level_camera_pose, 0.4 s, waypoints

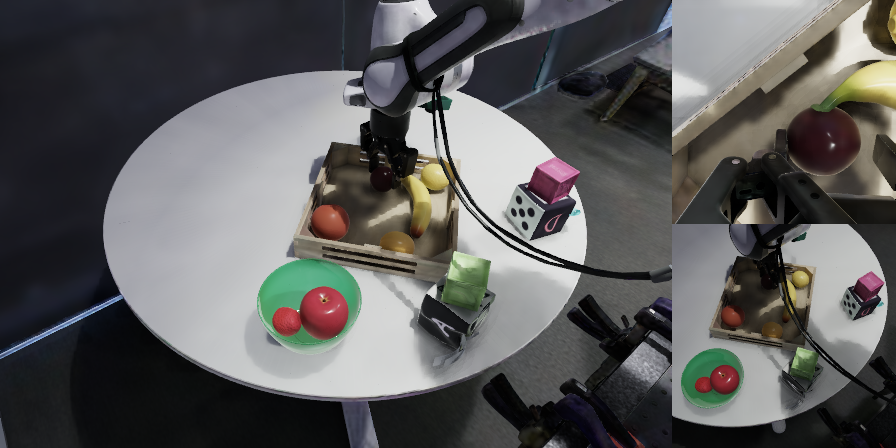R 105 576 715, 1 100 -3, 61 -3 -79, 67. Camera 613, 1 71 71, 100 -1 0
R526644429501600497561497421067

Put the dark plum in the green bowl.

R525645431501600500561500421067
